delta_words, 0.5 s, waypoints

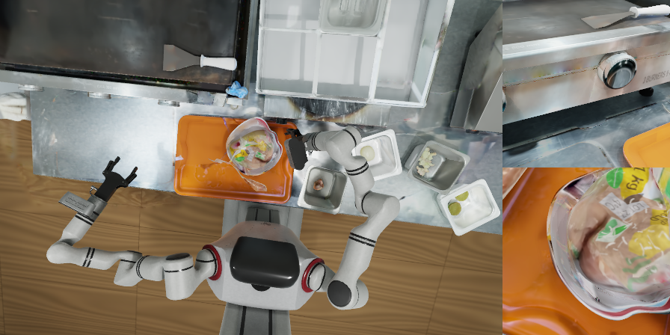R 81 1062 -110, -36 93 -12, -32 0 95, 63. L -496 956 -183, 40 58 71, 87 0 -49, 63. Camera 1169, -6 98 -19, 100 6 0

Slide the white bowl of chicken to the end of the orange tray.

R left 37 down 44 near 9 tipaway 0 L right 0
